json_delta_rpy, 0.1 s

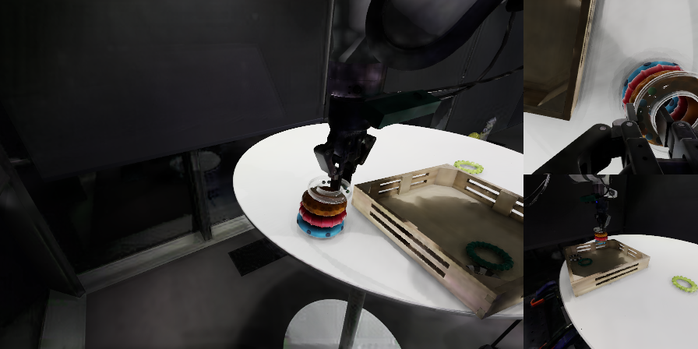R 574 215 102, 0 1 -100, 0 100 1, 23. Camera 278 557 360, 77 -42 -48, -50 -86 -4

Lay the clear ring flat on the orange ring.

{"arm": {"grip": 0.00}}
